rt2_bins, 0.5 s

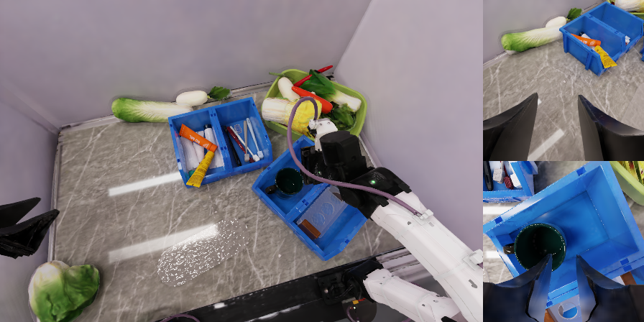R 328 -250 160, 66 2 -75, 1 -100 -2, 33. L 334 365 308, 76 -63 -17, -64 -77 0, 50. Camera 140 -4 758, 39 -10 -91, -25 -97 0

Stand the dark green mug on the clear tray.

0 135 132 97 123 123 156 160 128 128 128 128 128 128 107
